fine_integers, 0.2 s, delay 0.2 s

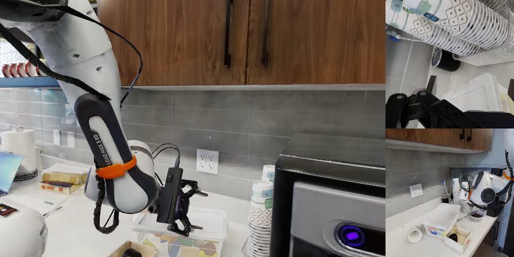R 511 -94 223, 77 -52 -37, -51 -15 -84, 89. Camera -70 -408 545, 84 53 -11, 53 -85 3
51108,-9368,22333,-15352,18166,-15463,8875

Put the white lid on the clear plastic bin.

51398,-9435,22280,-15357,18157,-15482,8880
